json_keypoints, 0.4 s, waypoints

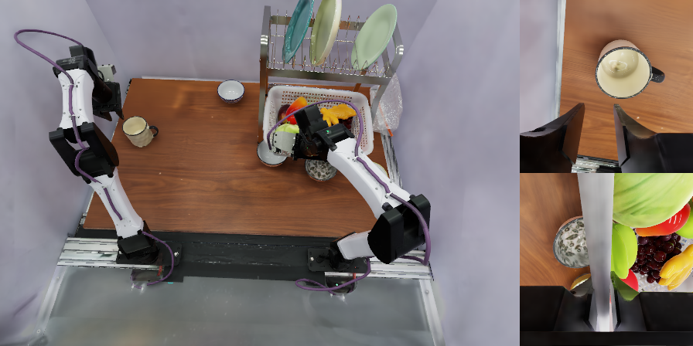R 313 -212 180, 47 4 -88, 88 -6 46, 12. L 434 469 165, 32 11 -94, 22 -98 -4, 35. Camera -158 -35 916, 46 0 -89, 3 -100 2
{"right": {"points": [257.6, -216.8, 285.9, 299.3, -211.5, 172.4, 327.5, -213.4, 187.1]}, "left": {"points": [395.7, 456.3, 278.4, 439.7, 442.6, 164.3, 427.9, 495.8, 166.4]}}

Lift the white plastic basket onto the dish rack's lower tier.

{"right": {"points": [273.3, -217.2, 285.5, 322.1, -210.7, 175.7, 339.7, -211.6, 185.2]}, "left": {"points": [395.7, 456.3, 278.5, 439.7, 442.6, 164.4, 428.0, 495.7, 166.5]}}
